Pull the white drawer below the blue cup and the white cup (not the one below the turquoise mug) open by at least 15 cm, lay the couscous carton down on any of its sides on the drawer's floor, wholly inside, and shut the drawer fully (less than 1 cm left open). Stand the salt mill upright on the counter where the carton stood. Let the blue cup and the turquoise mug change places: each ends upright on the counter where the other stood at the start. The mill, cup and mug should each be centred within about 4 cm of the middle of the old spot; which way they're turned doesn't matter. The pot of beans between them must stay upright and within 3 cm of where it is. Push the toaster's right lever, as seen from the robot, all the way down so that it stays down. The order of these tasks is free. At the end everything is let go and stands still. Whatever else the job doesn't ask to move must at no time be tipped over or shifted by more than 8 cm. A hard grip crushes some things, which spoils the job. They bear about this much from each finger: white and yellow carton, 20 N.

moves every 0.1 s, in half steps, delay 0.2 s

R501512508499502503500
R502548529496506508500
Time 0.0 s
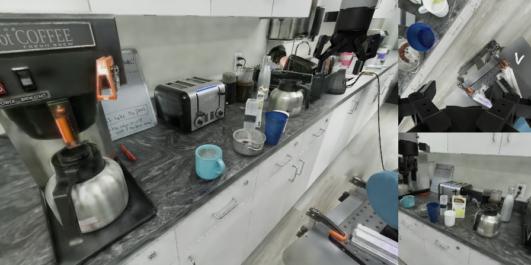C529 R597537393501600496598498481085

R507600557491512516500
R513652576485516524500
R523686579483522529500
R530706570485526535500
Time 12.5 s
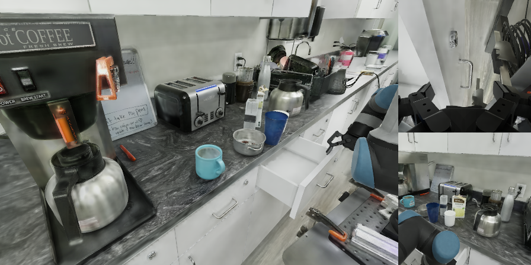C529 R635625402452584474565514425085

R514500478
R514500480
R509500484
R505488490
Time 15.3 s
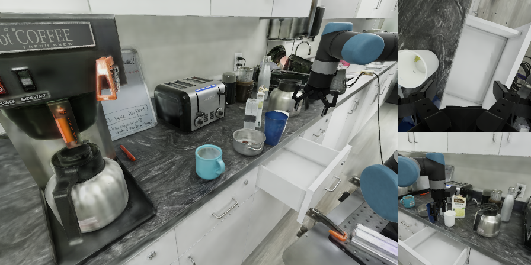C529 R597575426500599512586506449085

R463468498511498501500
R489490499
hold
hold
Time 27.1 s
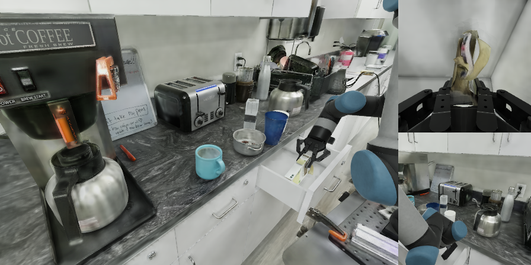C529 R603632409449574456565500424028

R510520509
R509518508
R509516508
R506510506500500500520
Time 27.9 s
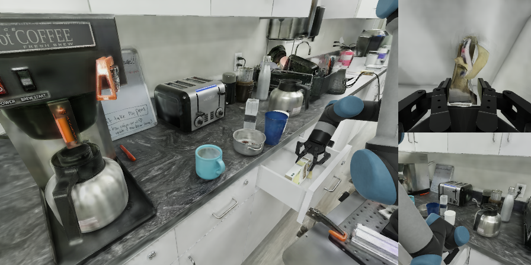C529 R605637410449574456565500424047

hold
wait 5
R500488500
R500476500
R500466500
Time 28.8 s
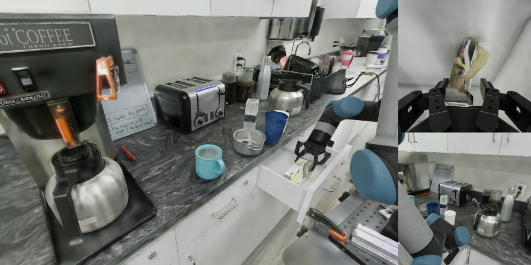C529 R605637410449574456565500424048

R501466502
R501464502
R501464502
R501464502
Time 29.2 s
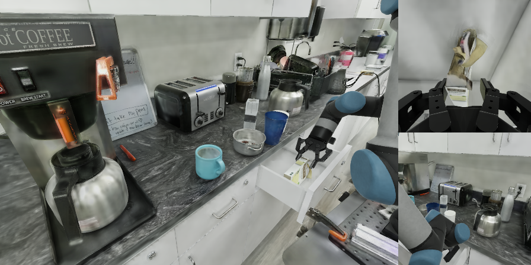C529 R605631410449574456565500424048

R501464502
R501464502
R501464502
R501470502
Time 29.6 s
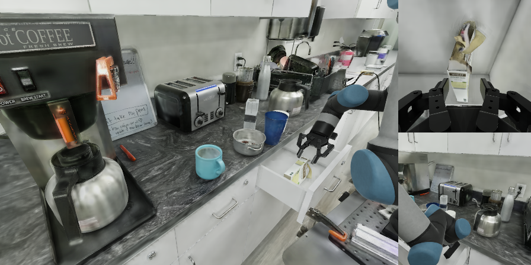C529 R605625410449574456565500424048

R501470502
R501468502
R501464502
R501464502
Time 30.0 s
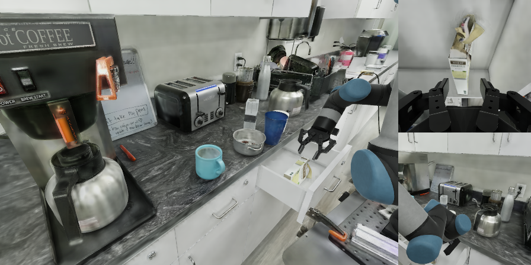C529 R605620410449574456565500424048

R500476500
R501488502
hold
hold
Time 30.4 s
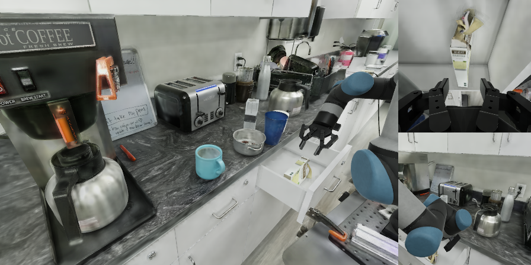C529 R605616410449574456565500424048

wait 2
R512496498504500499500
R547490494513502500500
R590486486523504500500
R628482473534506501500
R642484458539504497500
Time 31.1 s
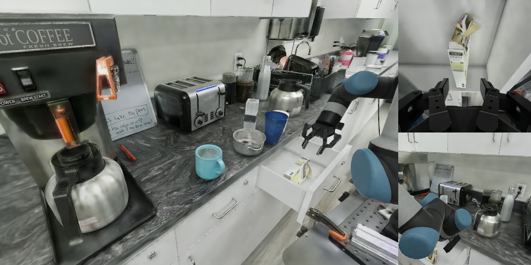C529 R612614410449577462565505424048

R641488447540504493500
R622496443534504488500
R594500447526504489500
R557502462516502492500
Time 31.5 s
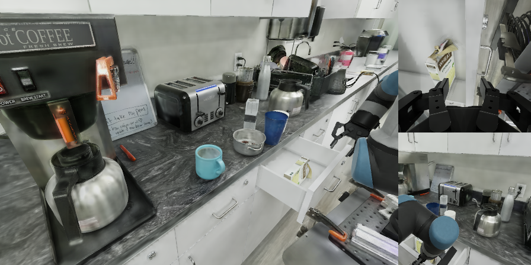C529 R637612402451585482563521425048

R525500481508500497500
R506500494
hold
hold
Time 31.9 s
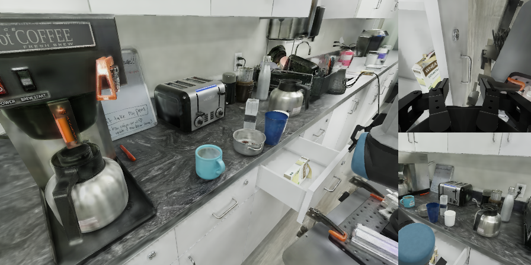C529 R644612397453588489563524427048

hold
R497512503503500501460
R494524506506500504460
R491532510508500506460
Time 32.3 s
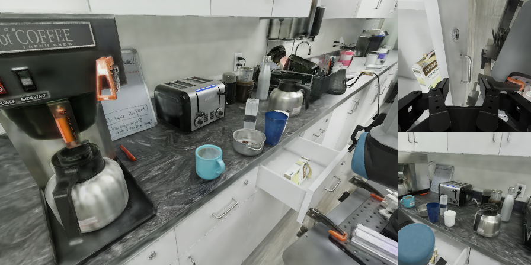C529 R644612397453588489563524427047

R491532510507500508467
R490528508506500506482
R489526510507500508493
R486524513509500508500
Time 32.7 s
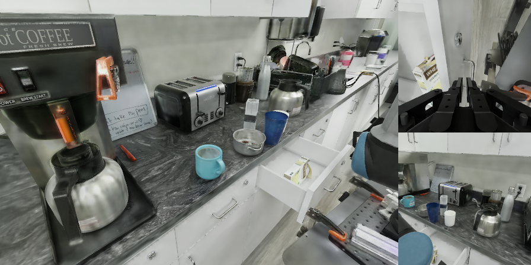C529 R643618399450586493562530428001

R485526518509500508500
R486522513506500506500
R487514511504500505499
R485508512504500505499
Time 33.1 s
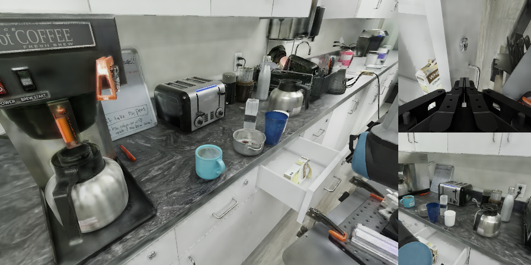C529 R641622401447585498561536430001

R481506517506500506499
R478506522506500506499
R475506526507500508499
R478506522506500506499
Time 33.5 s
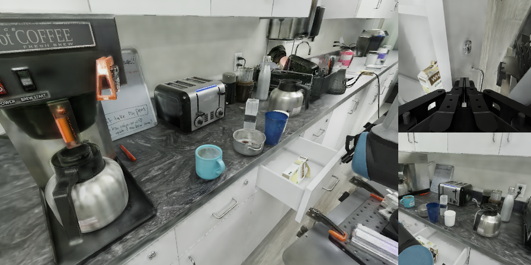C529 R638623404444583501560541431001

R478506522506500506499
R478506522506500506499
R475506526507500508499
R476506527509500508499
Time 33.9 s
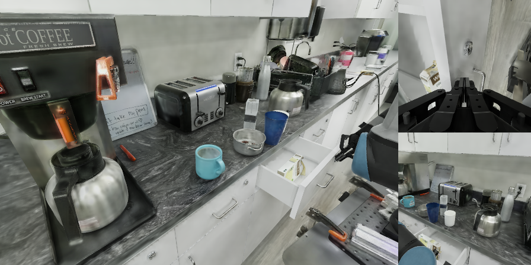C529 R635624408441581504558545433001

R476506527509500508499
R476506527509500508499
R475506526507500508499
R480504522506498506499
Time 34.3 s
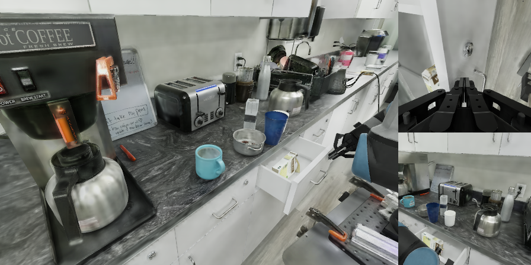C529 R631625413438578508556552435001

R480504522506498506499
R481502524506500506499
R476504527507500508499
R476504529509500508499
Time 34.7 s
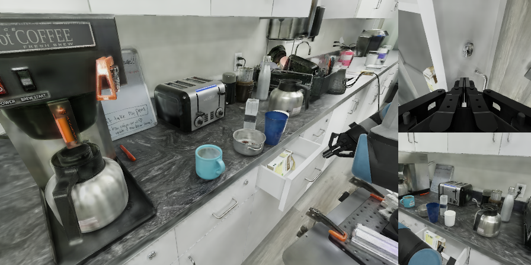C529 R627626417435575511554556437001

R476504529509500508499
R478502529509500508499
R477502527509500508499
R476504527509500508499
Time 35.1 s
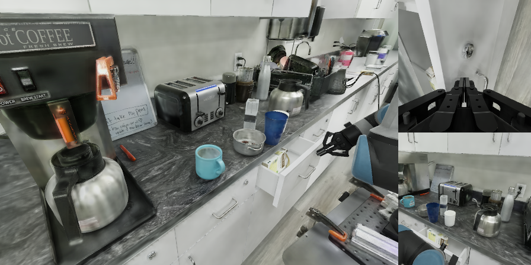C529 R623626421432571515551562440001

R483504519506500504499
R483502519504500505499
R484502520506498506499
R476502527509500508499
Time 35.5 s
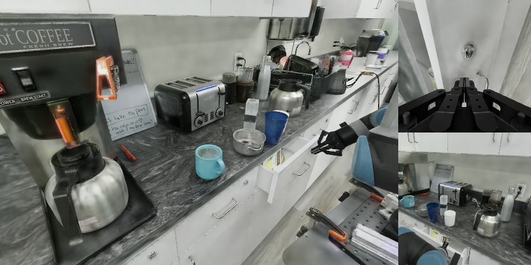C529 R620627425429568518549566443001

R476504527509500508499
R476502527509500508499
R476504527509498508499
R476502527509500508499
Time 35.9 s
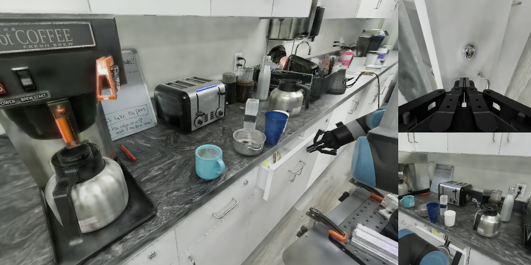C529 R617627429427565521547570446001

R480504522506500506499
R480502522507500508499
R481504524507500508499
R476502527509500508499
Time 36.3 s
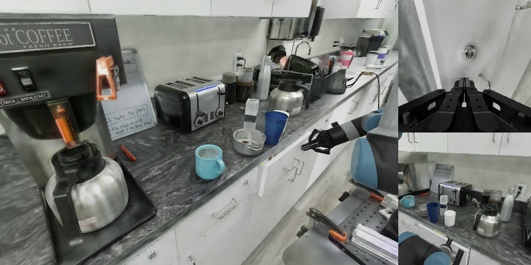C529 R613628433424560524543575450001

R480502522506500506499
R484502516
R489502512
R489500512
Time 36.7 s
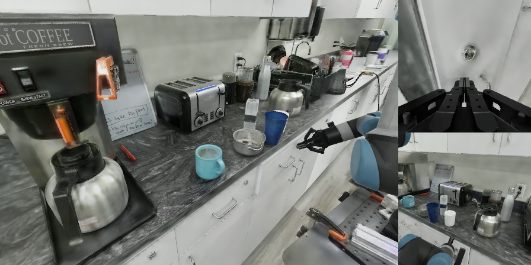C529 R610628437421556527540579453001

R489500510
R494500506
R497502503
R506496494
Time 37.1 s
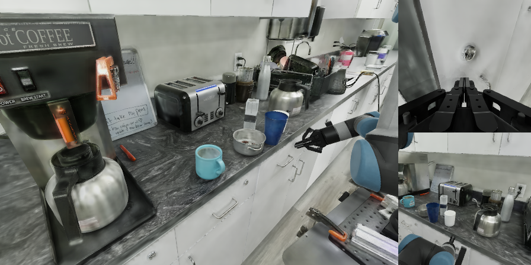C529 R608628439422556527540579453001

R512494485499500498499
R518490479
R517492481497500499499
R515492482
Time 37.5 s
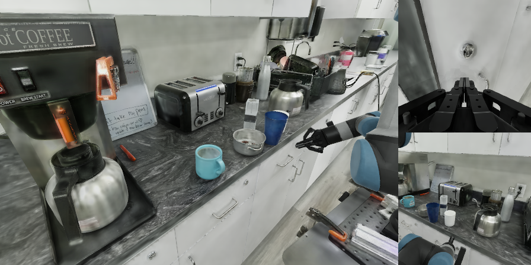C529 R610627437422557526541578453001

R514494485497500499499
R514494485
R513494487
R510494486499500498499
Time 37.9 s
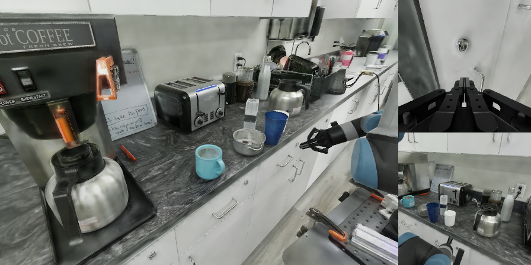C529 R613626434422557526541577452001

R509494489
R508496491
R508488491495500498540
R509478489492500494540
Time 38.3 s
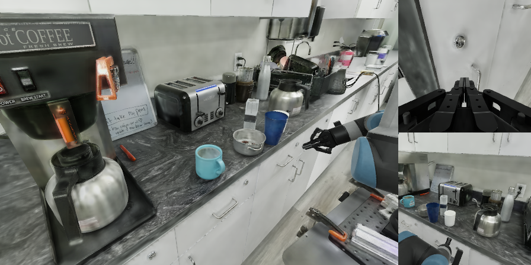C529 R614625432423558526542577452001

R511470488490500491540
R509474490493500492540
R505484496494500496540
R502494499497500499536
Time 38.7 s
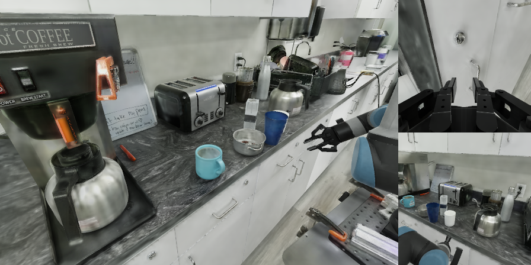C529 R616622430425562523544573448031

R499498503500500500524
R499500503500498500512
R498500501
hold
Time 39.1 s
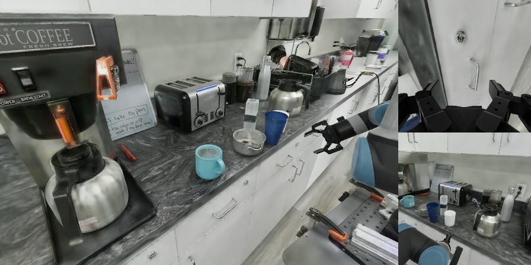C529 R616620429426563522545572447074

hold
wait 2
R498490501499498498500
R490466501497494491500
R479426501493488479500
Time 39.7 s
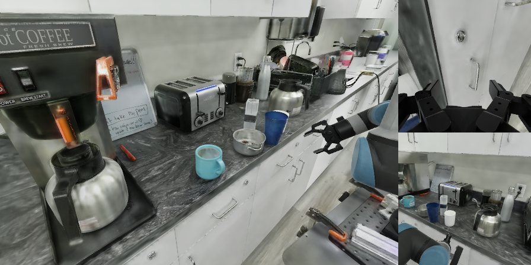C529 R616620429425563521546571447074

R467386497491484467500
R454350484491484461500
R445328464494486458500
R441320444498488458500
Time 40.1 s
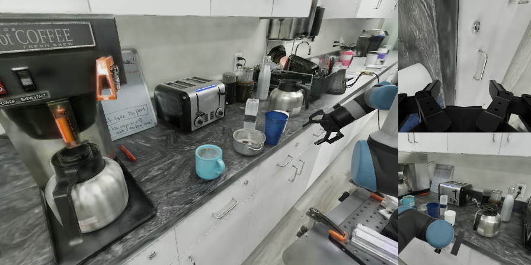C529 R611603429436576511561560448074

R446330430502492461500
R457360430504496469500
R474408448504498480500
R489458474503498490500
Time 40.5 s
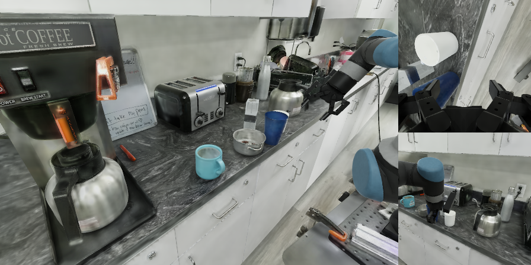C529 R601573417455589508576543452074

R498488494
hold
hold
hold
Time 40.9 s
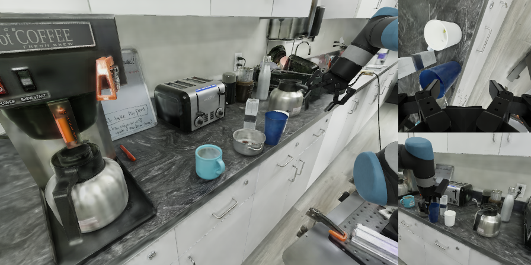C529 R600568414459591509578540453074

R496496506497500497500
R479488520492496490500
R455480543489490480500
R423476565488484470500
R389480578488480464500
R355486584493480460500
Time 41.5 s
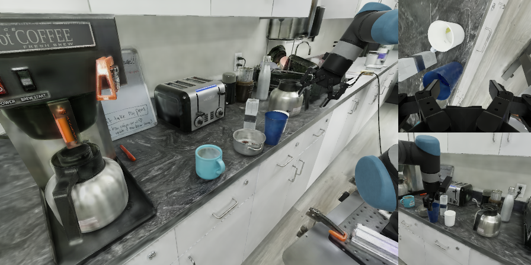C529 R595565419466594503583532454074

R334498576499482460500
R328506559505484465500
R347512540507488470500
R395510521506492481500
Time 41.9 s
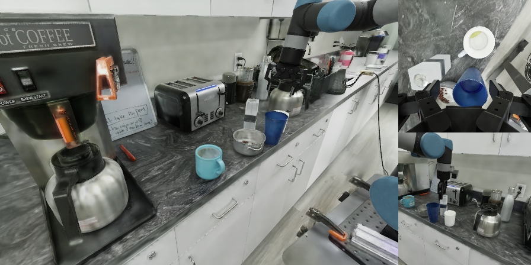C529 R565563434492600498593507465074

R450508509503496490500
R487504500
hold
hold
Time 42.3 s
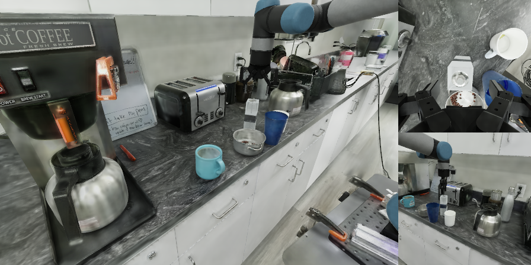C529 R552564437500600500595500469074

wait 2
R494512502500504500500
R490522501500506500500
R487524500500508500500
R493524498
R497526499
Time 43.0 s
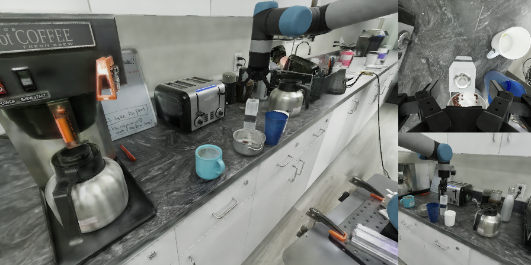C529 R551567437500600500594500466074

R499530498
R499522498
R499520498
R499520498
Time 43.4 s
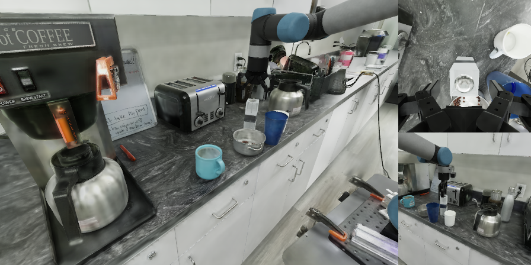C529 R550571437500600500594500465074

R499522498
R499520498
R502518499
R501514497
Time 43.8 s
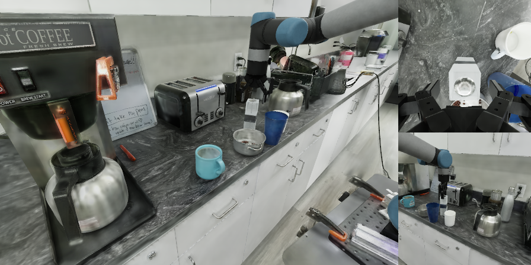C529 R550573437500600500594500465074

R501508497498500501460
R499504498498502501460
R500504500500500500460
R500502500500500500471
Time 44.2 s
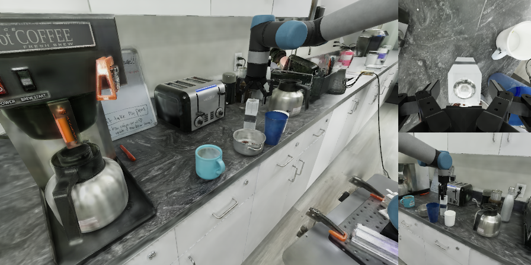C529 R550575437500600500594500465058

R502502499500500500486
R501500497500500500487
R502500499500500500487
hold
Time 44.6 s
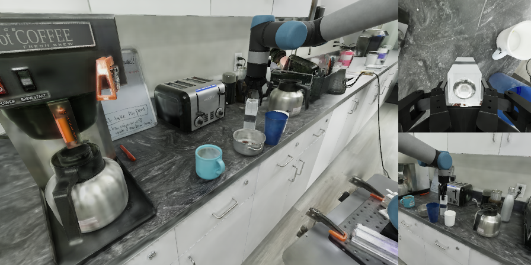C529 R550575437500600500594500465043

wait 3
R502488499
R502476499
R500466500
R501472502
R499482503
R499490503
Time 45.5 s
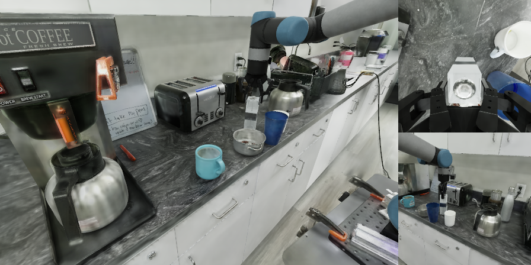C529 R550571437500600500593500465043

R499492503
R499492503
R499494503
R498496501
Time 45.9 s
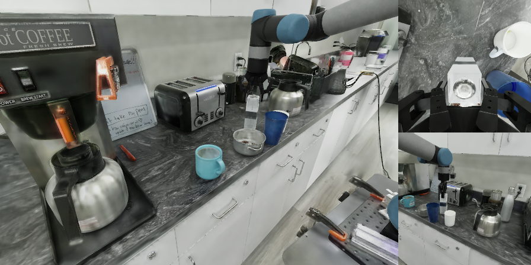C529 R550571437500600500593500464043

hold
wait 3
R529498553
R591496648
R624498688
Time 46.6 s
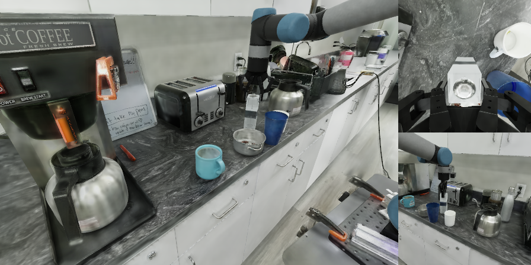C529 R551570438500600500594500465043

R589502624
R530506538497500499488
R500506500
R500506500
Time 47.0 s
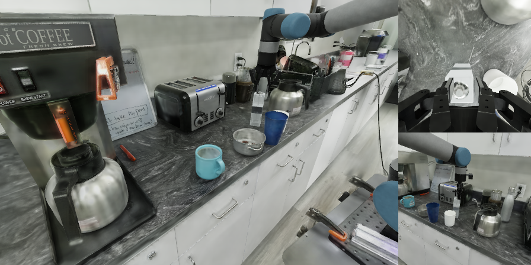C529 R566569461500600501594500465030

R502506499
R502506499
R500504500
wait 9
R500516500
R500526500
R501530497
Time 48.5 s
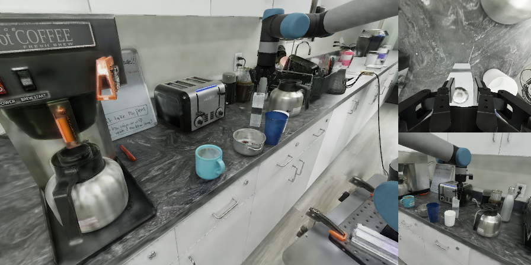C529 R566569462500600500594500465030

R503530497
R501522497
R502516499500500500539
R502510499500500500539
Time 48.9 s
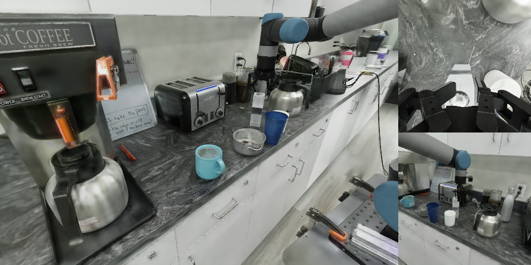C529 R566573462500600500594500465030

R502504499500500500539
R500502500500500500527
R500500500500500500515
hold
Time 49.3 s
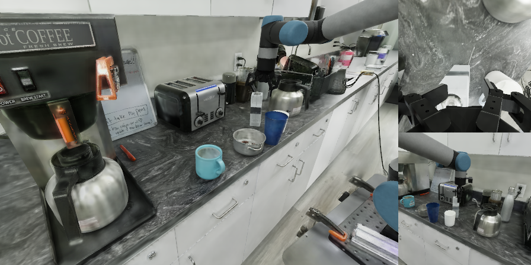C529 R566575462500600500594500465067

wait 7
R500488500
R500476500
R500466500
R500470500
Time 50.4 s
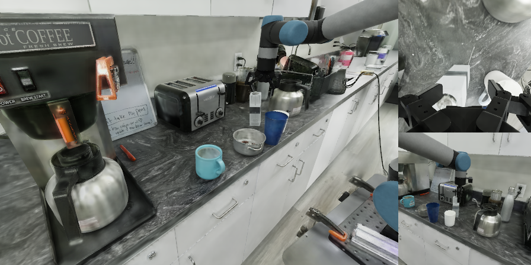C529 R566573461500600500594500465070

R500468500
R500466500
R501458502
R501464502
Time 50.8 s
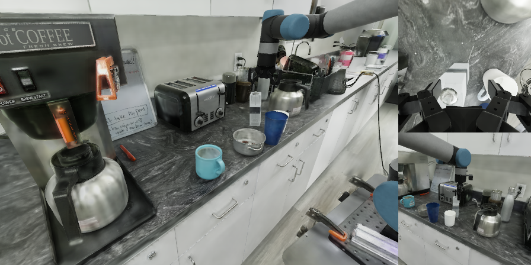C529 R566569461500600499594500465070

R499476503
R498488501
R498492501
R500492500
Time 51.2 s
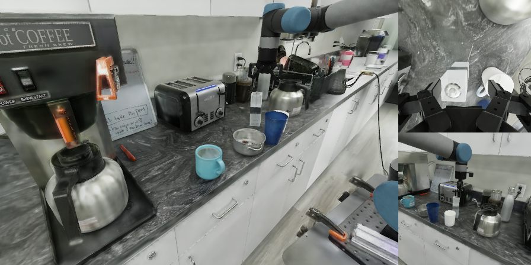C529 R566565461500600499594500465070

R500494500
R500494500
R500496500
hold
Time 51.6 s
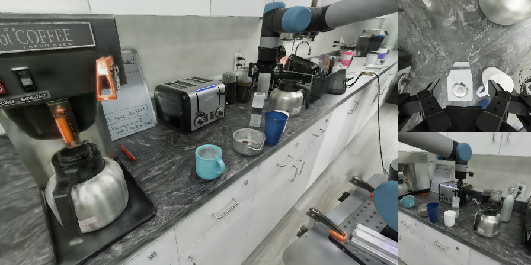C529 R566565461500600500594500465070

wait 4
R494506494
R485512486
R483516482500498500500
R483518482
